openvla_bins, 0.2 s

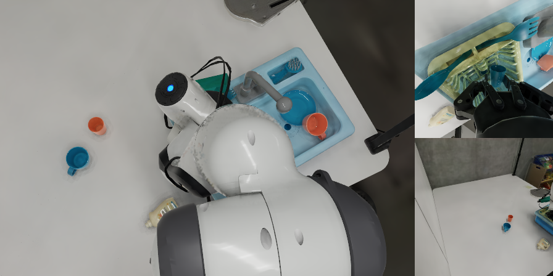R 52 7 1057, 34 28 90, 94 -16 -31, 47. Camera 1097, 0 -24 -97

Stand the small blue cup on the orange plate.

128 128 128 128 128 128 134
